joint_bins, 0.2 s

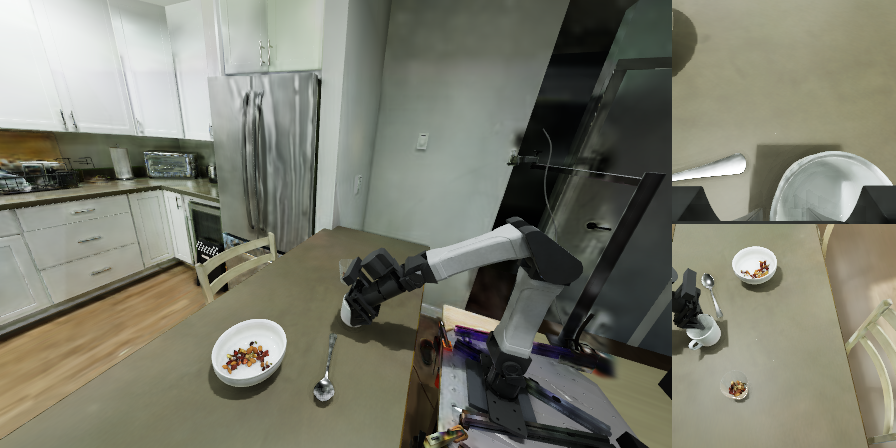R joints 9 90 57 -14 6 -1, 389 40 46, 68 0 -73, 9 -99 9, 37. Camera 250 560 532, 38 -86 -34, -90 -43 8

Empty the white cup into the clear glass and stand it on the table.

128 128 123 120 127 130 120
